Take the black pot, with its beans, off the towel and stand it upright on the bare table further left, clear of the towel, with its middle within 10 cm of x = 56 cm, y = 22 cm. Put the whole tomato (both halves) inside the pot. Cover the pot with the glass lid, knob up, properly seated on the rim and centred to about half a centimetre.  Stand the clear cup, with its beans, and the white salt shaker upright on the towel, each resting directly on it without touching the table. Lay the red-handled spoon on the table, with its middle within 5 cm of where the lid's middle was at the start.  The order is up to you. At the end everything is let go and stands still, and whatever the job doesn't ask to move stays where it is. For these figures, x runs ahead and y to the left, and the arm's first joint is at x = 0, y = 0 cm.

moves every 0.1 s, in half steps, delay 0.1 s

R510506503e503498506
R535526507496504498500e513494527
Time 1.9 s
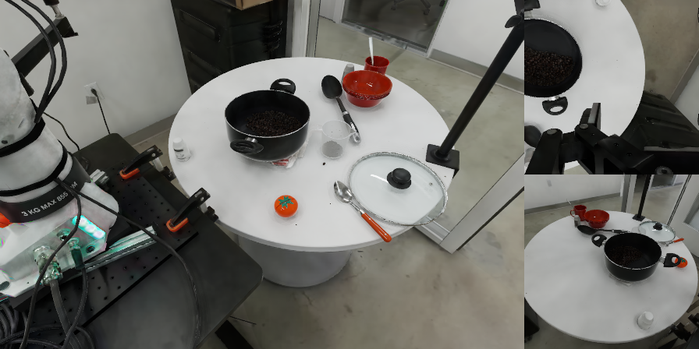C548 R459520420484596521414476545088e401450310

R573558515492508495500e531488557
R621598519489510491500e556482592
R663638517483512490500e583484624
R692676510479512490500e610492649
R650636508483508492500e593498619
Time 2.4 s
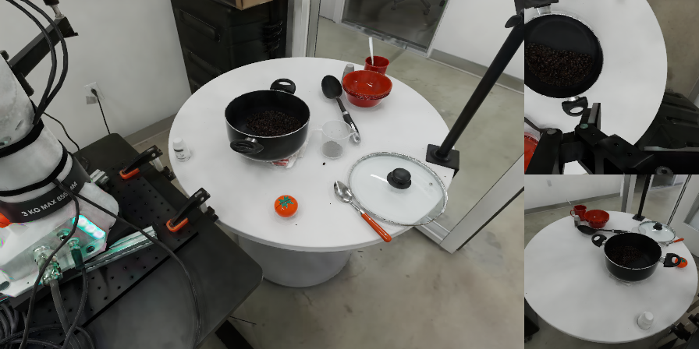C548 R477537421489598516417482552088e408448320

R657654501483506492500e611512625
R664674487483506492500e627528625
R678708465481504492500e649546627
R638664467484502495500e619542598
R629680456484502496500e630558593
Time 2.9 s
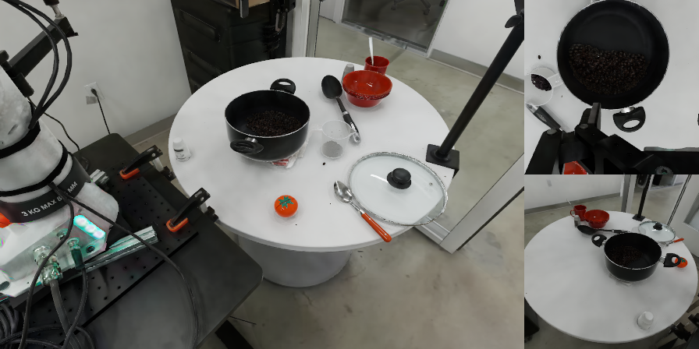C548 R504571415493600505419491559088e428452340

R615684453486500499500e631570581
R608694442488498499500e634582571
R592692438490498499500e631588559
R573668447492496501500e612582545
R551618467496496500500e582564528
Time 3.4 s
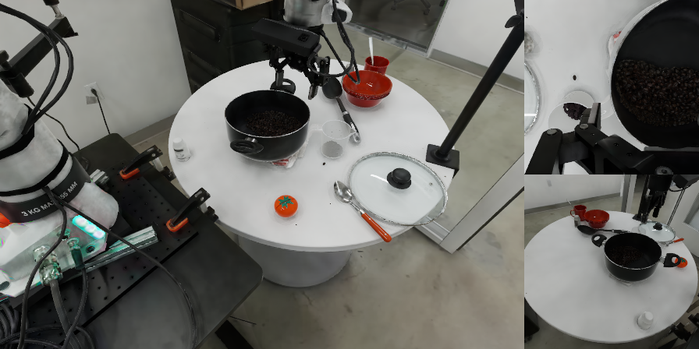C548 R520605402493600497421496561088e448462353

R535562491e547540514
R524520506
R517496512
R513488511
R512490505
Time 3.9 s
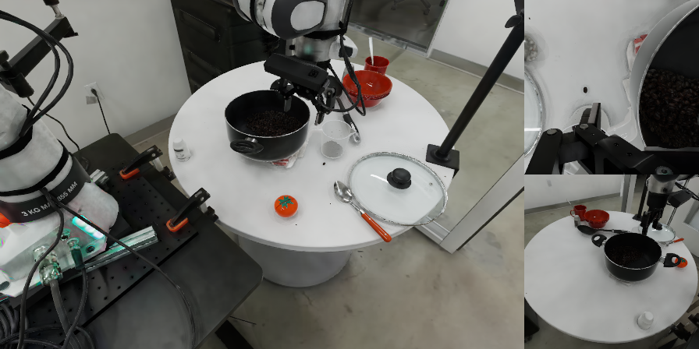C548 R523613400493600496420496560088e456469356

R510492503
R506494501
R504496498
hold
hold
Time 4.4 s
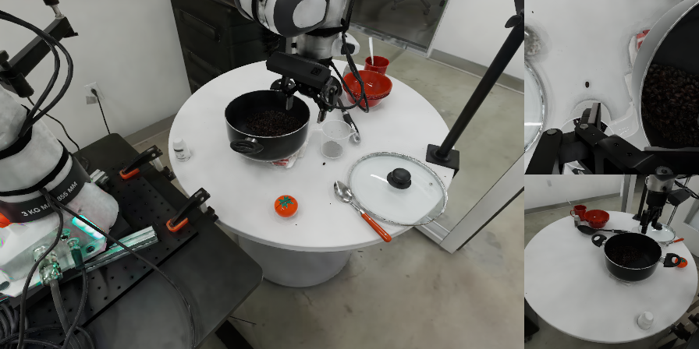C548 R525613401493600496419497559088e456469355

hold
hold
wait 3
R500518500500500500460
R500538500500500500460
R500560500500500500460
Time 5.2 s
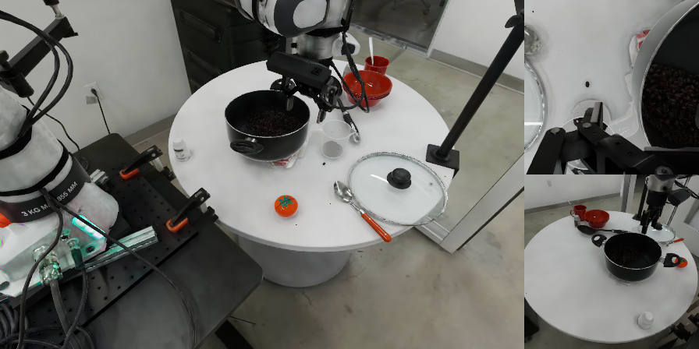C548 R525613401493600496419497559075e457470356

R500580500500500500465
R500588500498500500474
R502586502498500502484
R506564505500500500493
R509542507
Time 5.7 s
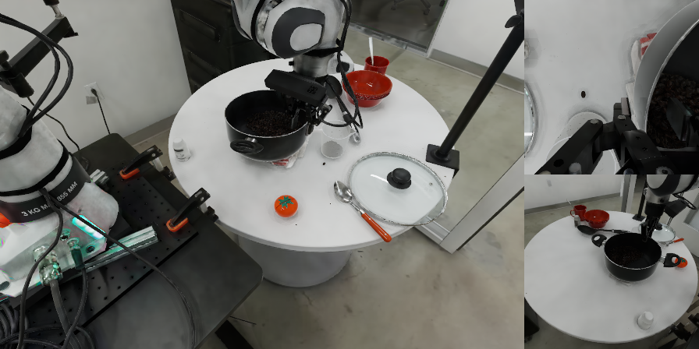C548 R523625400493600496419497559040e460474358

R509524507
R510514505
R508512505
R506512505500502500460
R504512502500502500460
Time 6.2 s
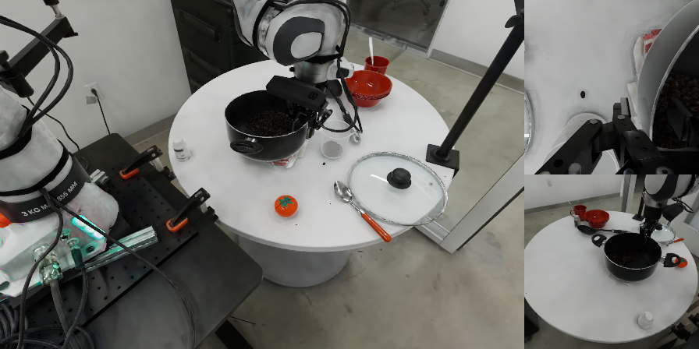C548 R524626400494600496419497559037e462476359

R502510500500502500463
R500506500500502500473
R500500500500502500482
R500498500500502500491
R498496500
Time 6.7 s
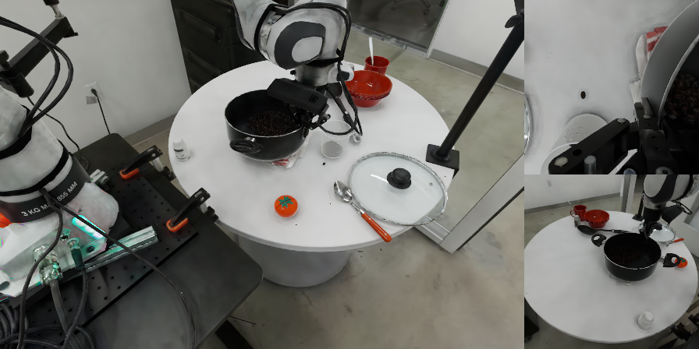C548 R525628401494600496419497559004e463477360

R498496500
R498496500
R498496500
R498496500
R498496500
R498496500
R498482500
R498470500
R498450500
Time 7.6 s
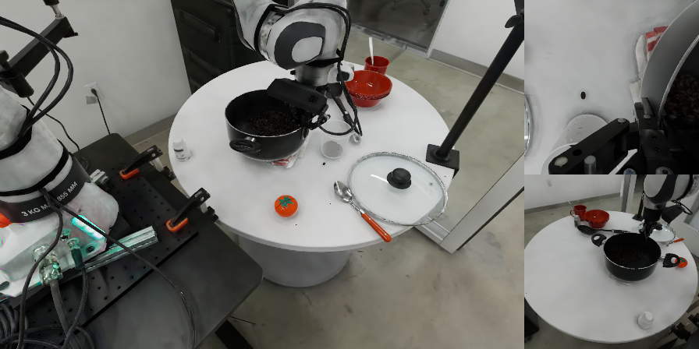C548 R525628401494600496420497560004e463477360

R498432500
R496434500
R492440497
R488450495
R487460493
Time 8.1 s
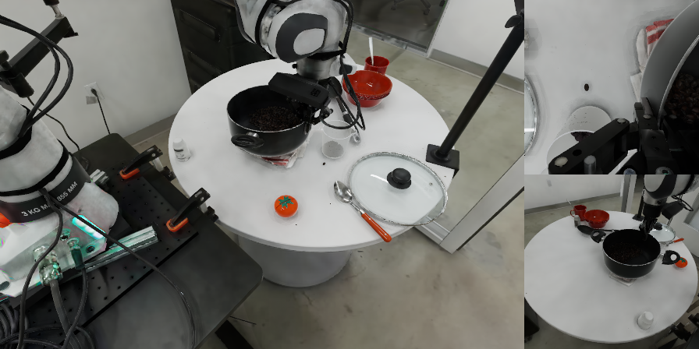C548 R527624402495600497420498560004e461475359

R485466491
R487470493
R490476495
R494484497
R498494500
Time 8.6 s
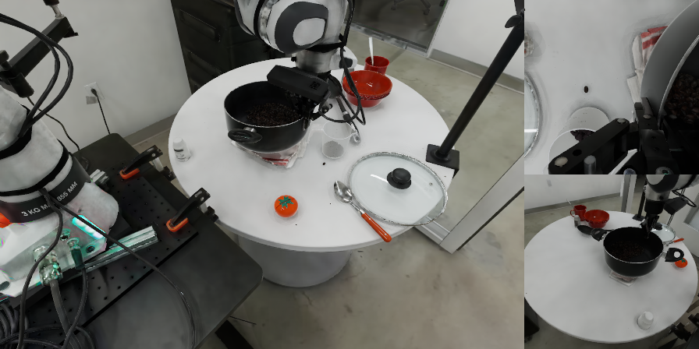C548 R525619400493600496420497560004e459473358

hold
R502506502
R502508502
R504506502
R506506503
R506506503
R506506503
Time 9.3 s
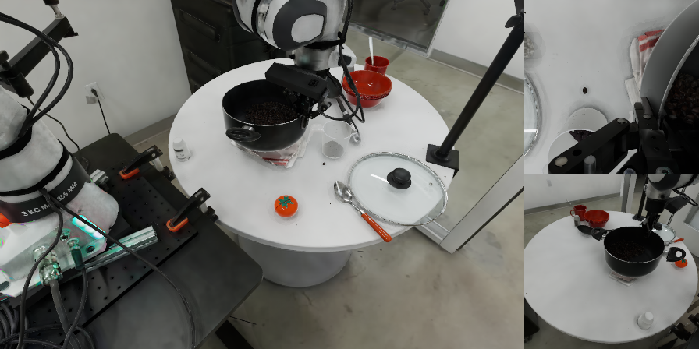C548 R524619400493600496420497559004e458472357

R506506503
R506506503
R496496520
R487484535
R477482556
R468482567
R459486572502504500496
R457488572
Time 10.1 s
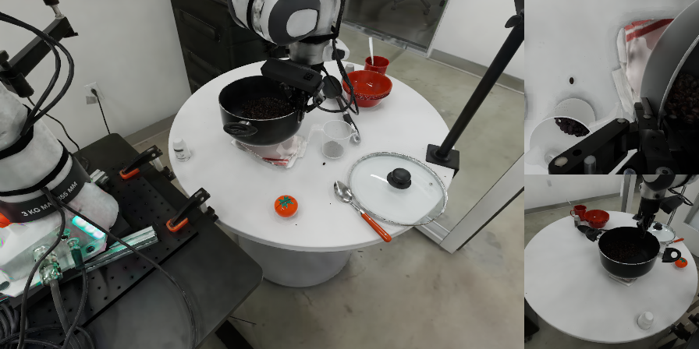C548 R520618409494600497418497558004e456472360

R457492572502504500496
R457494572
R459498572
R459500572502506500496
R461504575504506500496
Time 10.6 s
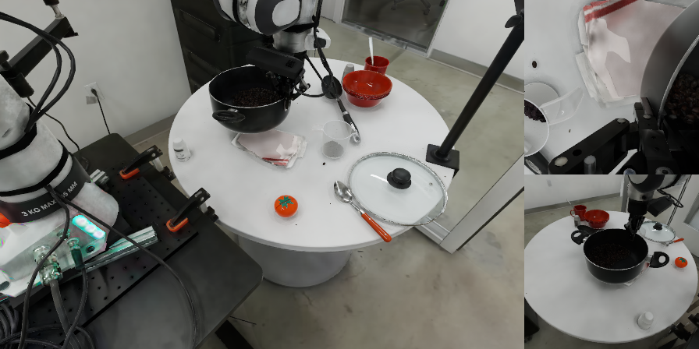C548 R512617421494600498418497557004e453472364

R463506575504506500496
R465506577504506500496
R464506579504506498496
R464506581504506498496
R464508581504506498496
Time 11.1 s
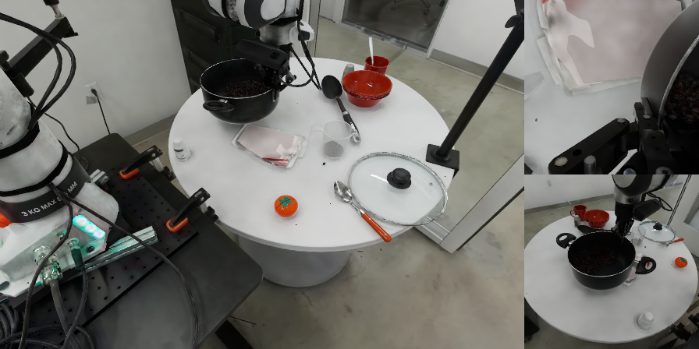C548 R503618434494600499418496557004e451474369

R464508583504506498496
R466508581504506498496
R466510583504506498496
R466510583504506498496
R466516581504506498496
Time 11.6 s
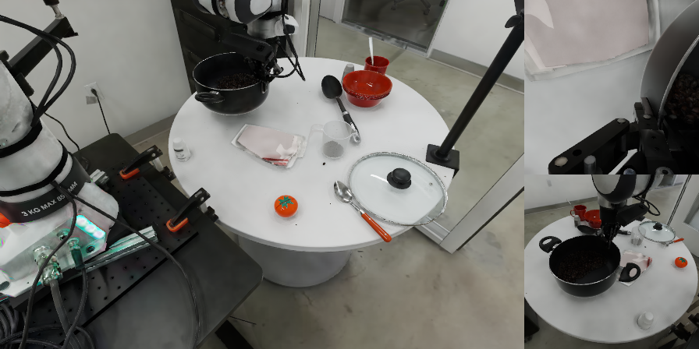C548 R496619446495600501418496557004e448476374

R466522581504506498496
R469534573504506498496
R473546570504506500496
R485552553504506500496
R496554538504506498496
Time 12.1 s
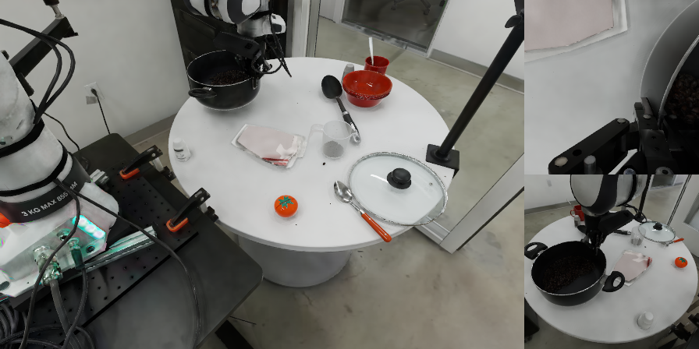C548 R489624457495600501418495557004e447481380

R506548527504506498496
R508542523504506498496
R508526521504506496496
R508514521504506496496
R508506519506506497496
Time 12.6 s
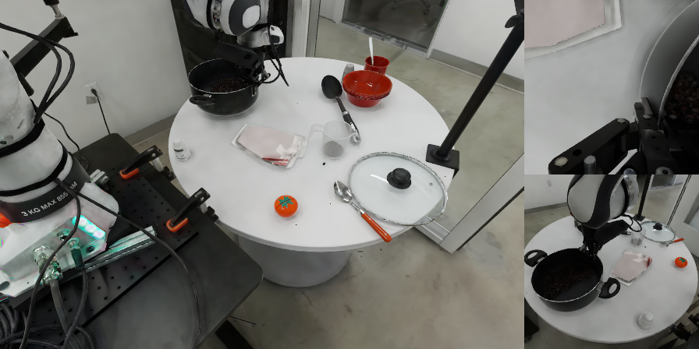C548 R489631458494600501418495557004e449486383

R506500517504506496496
R507500515504506496532
R505502515504504496532
R503502510504504498530
R498510498500502500521
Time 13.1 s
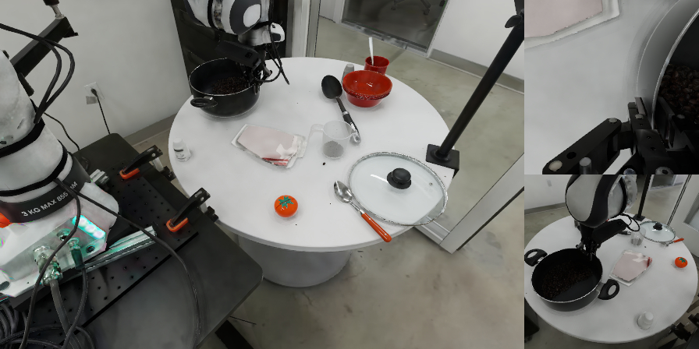C548 R490629461496600504419495559028e449487384

R495514489498500500512
R497514488
R497486488
R499454490
R501410494500500500528
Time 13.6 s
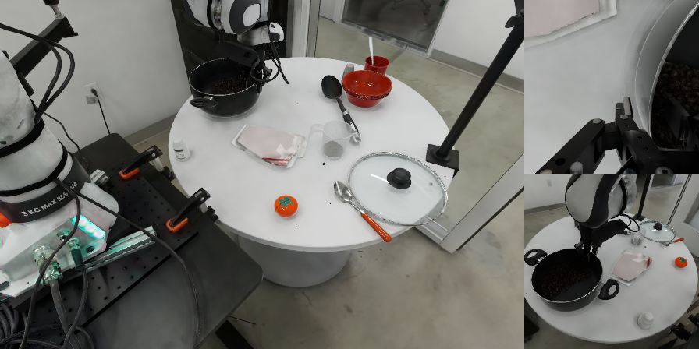C548 R490629461496600503419495559036e448485383

R499370492500500502528
R493388485498500502525
R488418477496500504516
R484458474494500503507
R482484474493500505500
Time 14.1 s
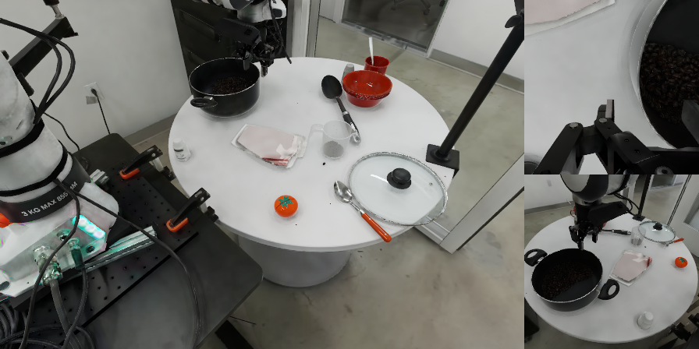C548 R492614463498600506420495559065e446479379

R484494478493498505500
R488494481494498503500
R491490487
R495488491
R498488496
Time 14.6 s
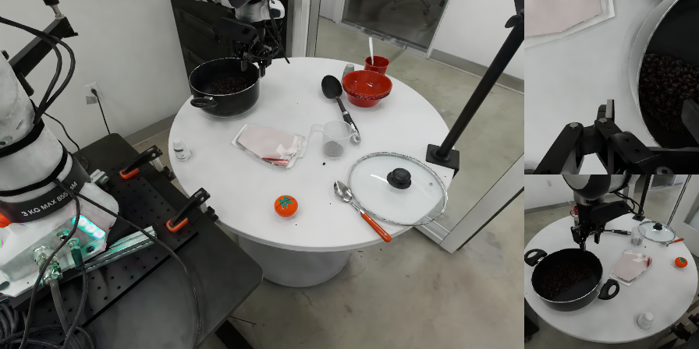C548 R490614460496600503420495559065e445477378

R498492498
hold
hold
R500504500
R502504502
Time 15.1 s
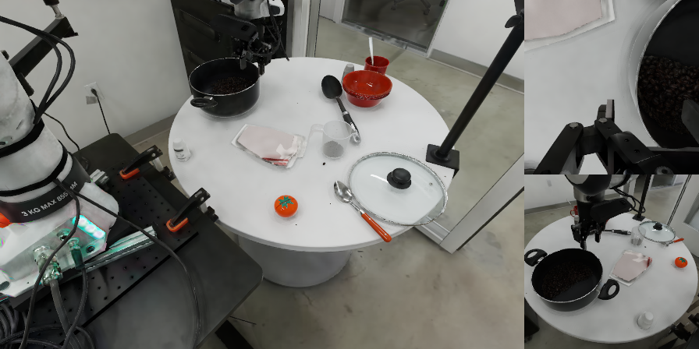C548 R489613460496600502420495559065e445476377

R502504502
R504502502
R504502502
R504502502
R504502502
R504502502
R494504497e498500500
R471504485498500502500e488488497
R435506462496500504500e473472489
R394504432491500505500e454454478
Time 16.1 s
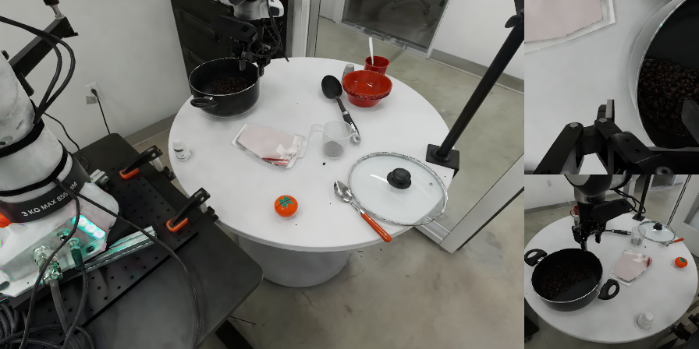C548 R487614458495600501419495558065e443475376

R357500402489500505500e433434464
R333494374489502505500e418420450
R324490347489506505500e410412435
R328486325487508505500e407410423
R341484312488508503500e412416413
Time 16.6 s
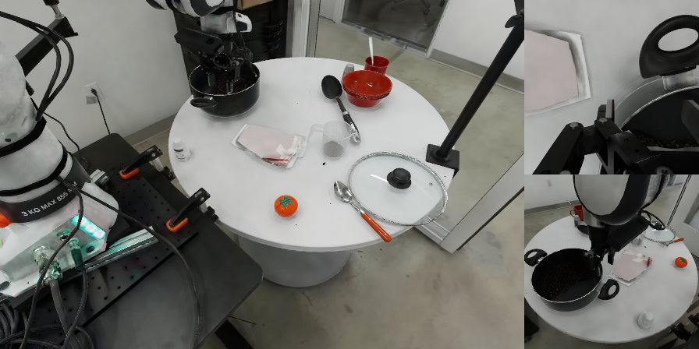C548 R459617437489599490417497555065e434467371

R361482314490510501500e420424408
R384482328492510499500e430434411
R409482357496510500500e443446418
R439482402500510498500e458460436
R469482449504510496500e472474453
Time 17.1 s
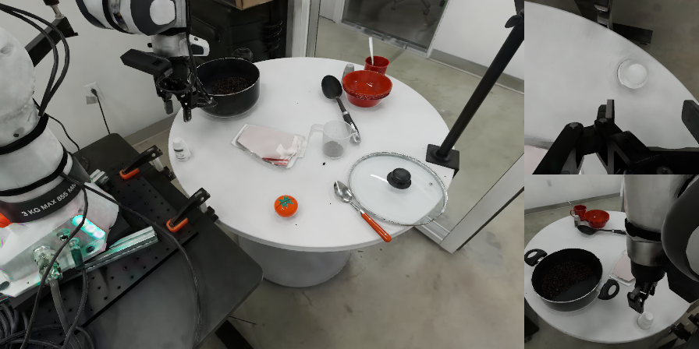C548 R436617405487597480417501556065e424457361

R490482483506510497500
R498486502506510497500
R501488508506508497500
R501490510506508499500
R501492510506508499500
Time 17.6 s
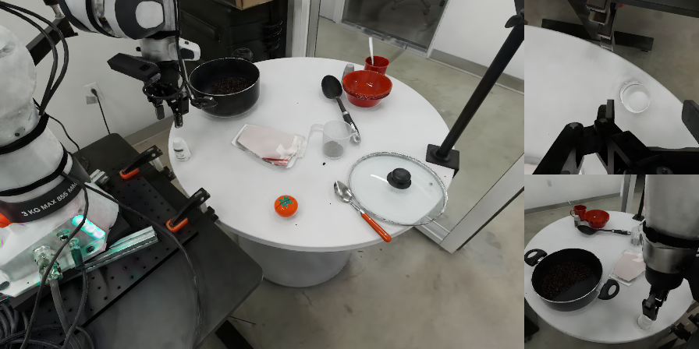C548 R435616403487597481417501556065e422455357

R499492508504508498500
R499494506
R498496502
hold
hold
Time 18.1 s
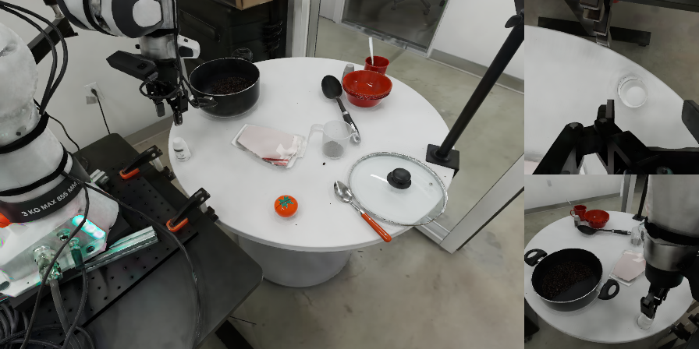C548 R435615404488598483419500559065e421454357

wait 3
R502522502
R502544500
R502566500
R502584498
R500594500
